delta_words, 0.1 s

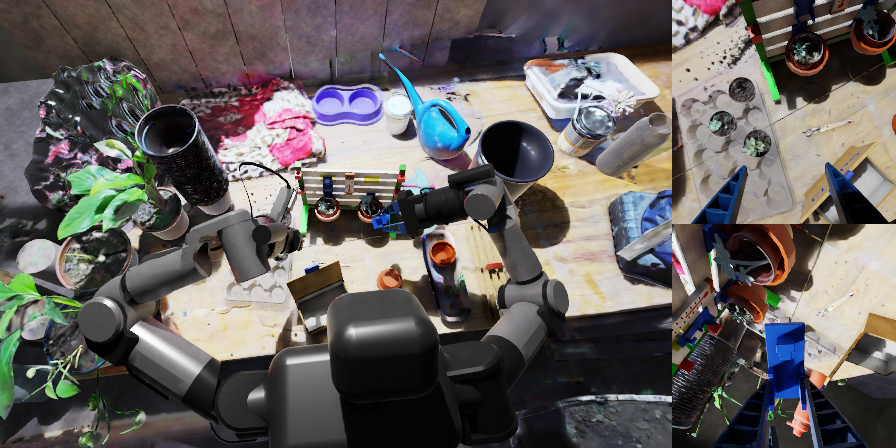R 102 922 400, -77 63 7, 29 45 -84, 28. L -137 868 343, 14 88 45, 95 1 -31, 60. Camera 1137, -2 92 39, 100 2 0

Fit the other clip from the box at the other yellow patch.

R right 9 down 5 away 5 tipaway 18 ccw 12 tipright 10 close 28 L tipaway 0 open 1
